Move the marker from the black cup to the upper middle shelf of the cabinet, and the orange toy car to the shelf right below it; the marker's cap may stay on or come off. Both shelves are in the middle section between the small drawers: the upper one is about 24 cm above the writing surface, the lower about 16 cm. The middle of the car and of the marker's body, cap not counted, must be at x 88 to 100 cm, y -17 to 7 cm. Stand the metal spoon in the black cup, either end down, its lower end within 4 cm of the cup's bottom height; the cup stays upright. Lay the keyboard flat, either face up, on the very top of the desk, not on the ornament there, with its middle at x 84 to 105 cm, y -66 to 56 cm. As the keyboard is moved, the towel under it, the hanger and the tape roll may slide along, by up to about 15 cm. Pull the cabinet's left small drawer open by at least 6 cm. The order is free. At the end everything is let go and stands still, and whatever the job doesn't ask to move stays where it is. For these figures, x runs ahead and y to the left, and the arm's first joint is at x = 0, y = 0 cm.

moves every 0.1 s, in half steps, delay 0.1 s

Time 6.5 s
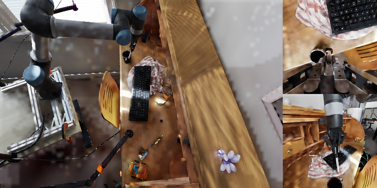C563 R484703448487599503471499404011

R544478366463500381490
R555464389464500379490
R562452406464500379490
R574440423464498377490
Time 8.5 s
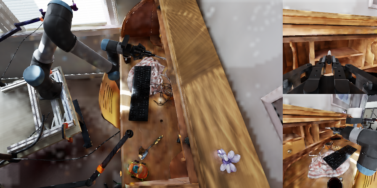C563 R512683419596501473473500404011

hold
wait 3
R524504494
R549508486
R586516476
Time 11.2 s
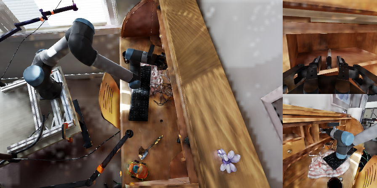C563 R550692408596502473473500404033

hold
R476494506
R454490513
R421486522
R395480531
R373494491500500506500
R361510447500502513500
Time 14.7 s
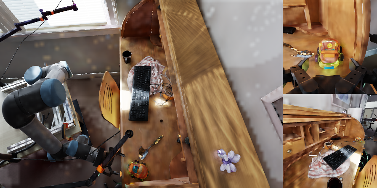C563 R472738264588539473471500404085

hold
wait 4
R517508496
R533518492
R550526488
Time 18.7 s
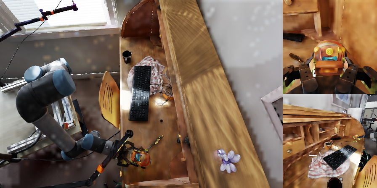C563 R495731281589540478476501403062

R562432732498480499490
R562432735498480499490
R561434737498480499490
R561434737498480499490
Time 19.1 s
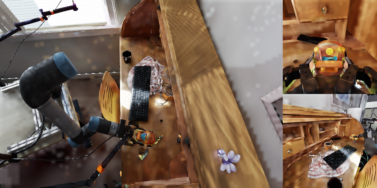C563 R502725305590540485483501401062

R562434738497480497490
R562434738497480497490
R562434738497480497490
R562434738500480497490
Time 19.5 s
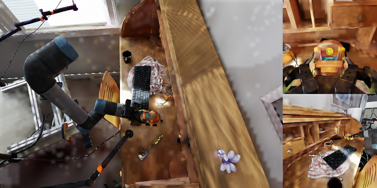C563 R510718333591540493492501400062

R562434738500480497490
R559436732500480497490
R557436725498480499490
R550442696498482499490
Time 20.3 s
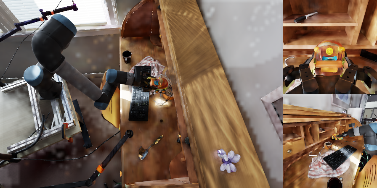C563 R523708383591540506507501400062

R506480518
R502482507
R502484501
R500486500
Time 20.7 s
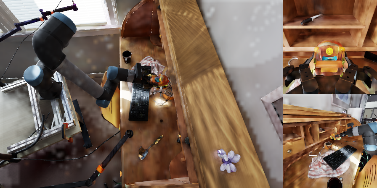C563 R524707386592540507507501400062

R500488500
R500494500
hold
hold
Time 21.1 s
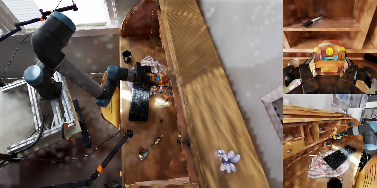C563 R524705387592539507507500400062

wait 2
R521502500
R544502501
R568504503
R584508506
R591510507
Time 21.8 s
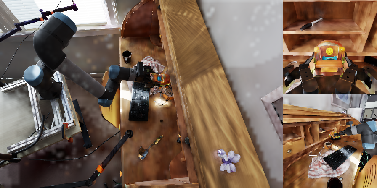C563 R528704387592538507507500400061

R596512508
R594514507
R593516509
R589516507
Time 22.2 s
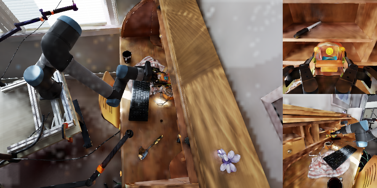C563 R539704387592538507507500400061

R586514508
R573514507
R561514505
R549516505
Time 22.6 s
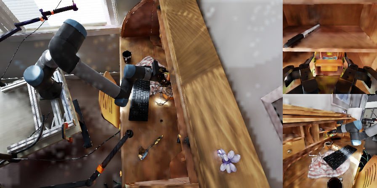C563 R550704388592538507507500400061

R541518504
R529518503
R519516503
R510516501500500503524
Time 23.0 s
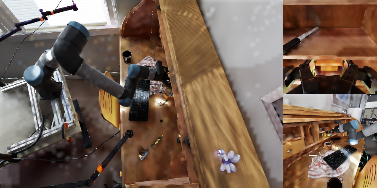C563 R555704389592538507507500400061

R504514501500500503524
R500514500500500503524
R500510500500500503524
R497506500500500500520
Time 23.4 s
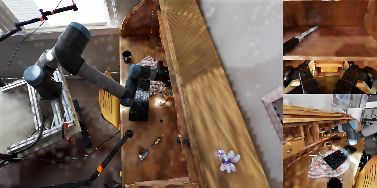C563 R556705389592539507507500400072

R497504500500500500505
hold
hold
hold
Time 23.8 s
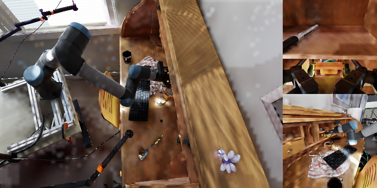C563 R556706389592539507507500400085

R476496498
R451492495
R414482492
R386470489
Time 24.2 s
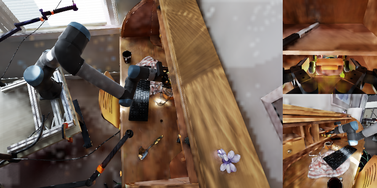C563 R553707389592539507507500400085

R373476457513518500500
R370486428524538502500
R393506395539560504491
R415522372549576505491
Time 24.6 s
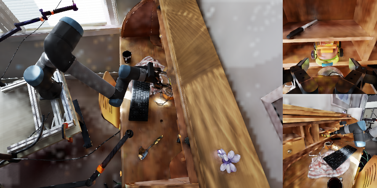C563 R537706384592540501498507400085

R435536357556586506486
R447542349560592507486
R454546345561596505488
R455548343563596507490
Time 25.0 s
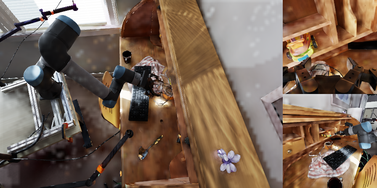C563 R530711369587545482468526409074

R458550343563598507489
R458550343563598507490
R458550343563598507490
R460550344560598507490
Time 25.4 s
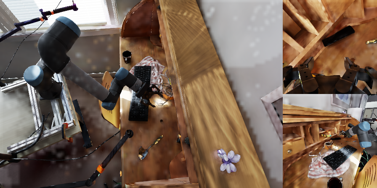C563 R525718351574556462435545439063

R460548344560598507490
R458548346560598507490
R458550346562598508489
R458554346562598508490
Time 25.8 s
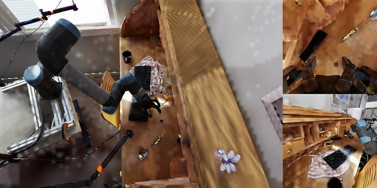C563 R520725333554569452417552482054

R457556347562598508489
R457556347562598508490
R458554353562594508490
R461554358559592508490
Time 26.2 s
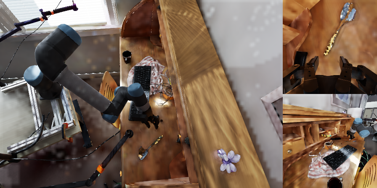C563 R515732315532584455417548530044

R466546376552580507492
R471540393544570507493
R479526424531548503500
R486516451520532501500
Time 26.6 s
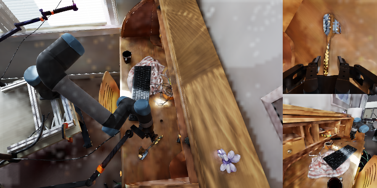C563 R511739300515593467433534565035

R492506472510518501500
R496502483506510500500
R498498490
R499498492
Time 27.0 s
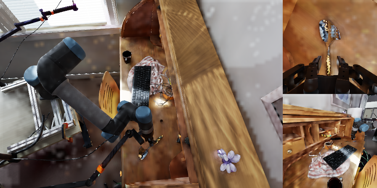C563 R510740296512595471439530574034

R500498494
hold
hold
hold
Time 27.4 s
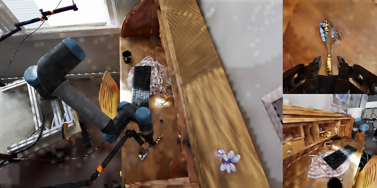C563 R510740295511595472441529575034

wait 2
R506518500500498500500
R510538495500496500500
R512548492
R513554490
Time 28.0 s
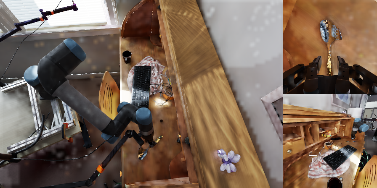C563 R510743294512595472440529574034

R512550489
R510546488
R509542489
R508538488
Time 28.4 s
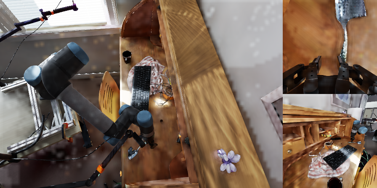C563 R512748293512595472439529574034

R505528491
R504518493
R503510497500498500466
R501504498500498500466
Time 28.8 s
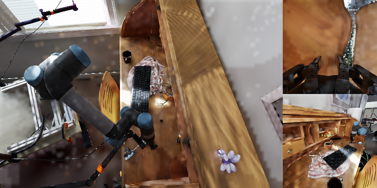C563 R512752292512595472439529574034

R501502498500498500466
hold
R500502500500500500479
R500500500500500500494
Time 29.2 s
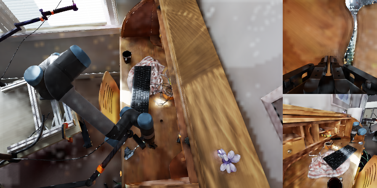C563 R512752292512595472439529573003

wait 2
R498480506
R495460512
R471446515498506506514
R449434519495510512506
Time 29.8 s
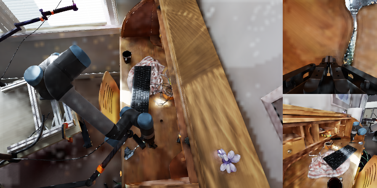C563 R512751292512595472439529574001

R416440518493518520518
R392452515492524528518
R392464512491524529514
R397472509492522528517
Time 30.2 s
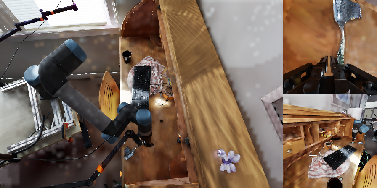C563 R504745294503595470442526577012

R427480508494516519508
R452484506497510513506
R474488506499506507500
R486490504
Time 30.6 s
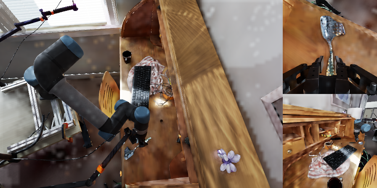C563 R494743294492594468445523581025

R492490503
R495490503
R497490503
R499492502
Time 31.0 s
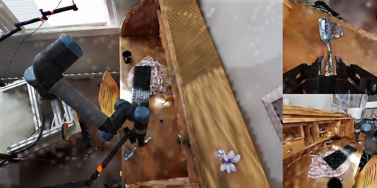C563 R493743295490594468446522581025

R499496502
hold
hold
hold
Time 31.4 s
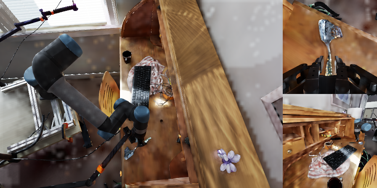C563 R492742295490594468446522581025

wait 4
R500518494
R499534489
R496546486
R495554485
R493552484
R492550485
